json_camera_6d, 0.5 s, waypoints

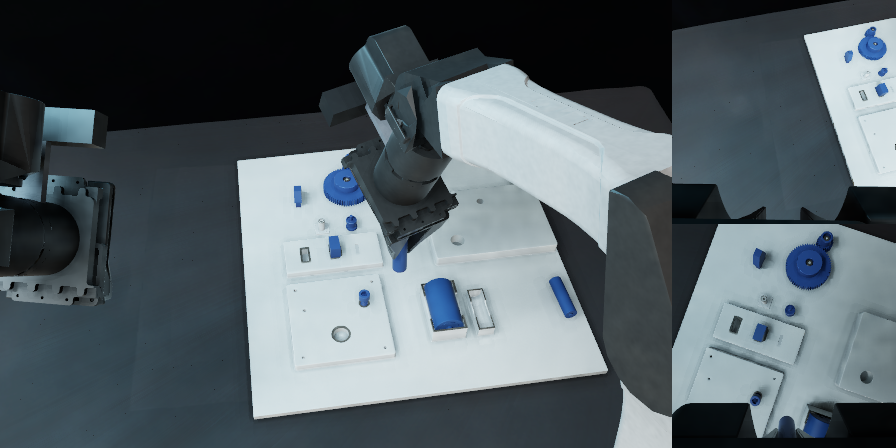R 69 25 770, -16 35 92, 89 -35 29, 13. L -223 60 651, 8 5 100, 99 7 -9, 30. Camera 708, -2 -65 -76
{"right": {"position": [0.069, 0.025, 0.770], "rotation": [-0.427, -0.867, 0.255, 0.890, -0.354, 0.286], "gripper": 0.013}, "left": {"position": [-0.223, 0.060, 0.651], "rotation": [0.078, -0.996, 0.043, 0.994, 0.074, -0.086], "gripper": 0.030}}

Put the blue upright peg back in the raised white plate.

{"right": {"position": [0.146, -0.023, 0.823], "rotation": [-0.219, -0.881, 0.420, 0.975, -0.180, 0.130], "gripper": 0.000}, "left": {"position": [-0.223, 0.060, 0.652], "rotation": [0.079, -0.996, 0.045, 0.993, 0.075, -0.086], "gripper": 0.030}}
